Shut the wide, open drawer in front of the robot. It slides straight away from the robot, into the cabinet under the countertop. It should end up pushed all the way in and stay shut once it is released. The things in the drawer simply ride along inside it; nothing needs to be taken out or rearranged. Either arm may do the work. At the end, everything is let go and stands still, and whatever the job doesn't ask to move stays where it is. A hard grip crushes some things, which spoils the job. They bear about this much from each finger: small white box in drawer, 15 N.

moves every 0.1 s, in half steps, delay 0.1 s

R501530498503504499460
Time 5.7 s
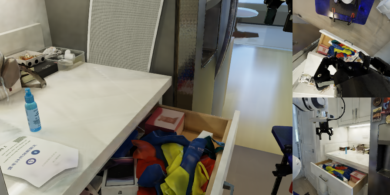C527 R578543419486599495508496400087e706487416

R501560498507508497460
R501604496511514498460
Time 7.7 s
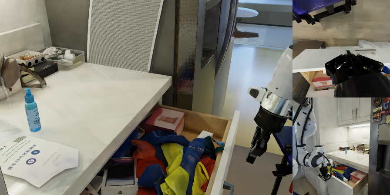C527 R575642415477597498462489408000e640483418

R432542526
R439518526
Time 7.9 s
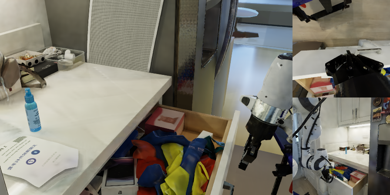C527 R570646417477597497459488409000e632487420

R447504525
R452500528502498504500
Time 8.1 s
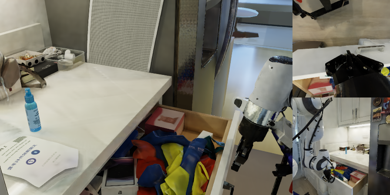C527 R565647418476597497459487410000e629489421

R454500529501498506500
R430498539504500512500
